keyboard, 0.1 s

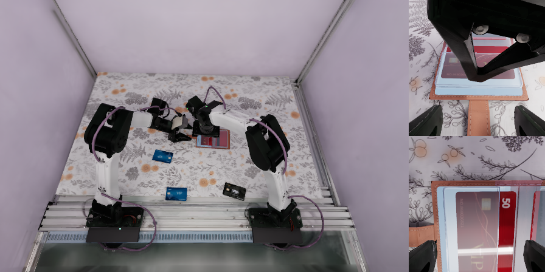R 41 805 469, 3 97 24, 100 -1 -5, 69. L -36 813 474, 89 45 -4, -4 -1 -100, 58. Camera 850, 4 87 49, 100 -4 0

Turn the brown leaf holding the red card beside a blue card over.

R> d1 f3 L> x1
